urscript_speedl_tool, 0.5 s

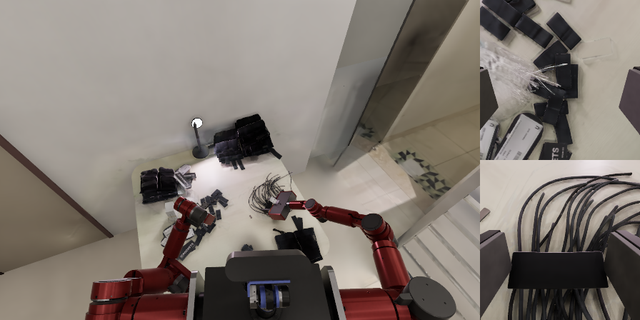R 116 1188 631, -63 69 37, 50 -1 87, 63. L -201 1102 537, 19 94 29, 83 0 -55, 78. Camera 1232, -2 78 62, 100 3 0

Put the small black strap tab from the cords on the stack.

speedl(in_tool([-0.006, -0.238, -0.009, 0.01, 0.00, -0.01]), a=5) # right
rq_move(63) # right
speedl(in_tool([0.000, 0.000, 0.000, 0.00, 0.00, 0.00]), a=5) # left
rq_move(3) # left
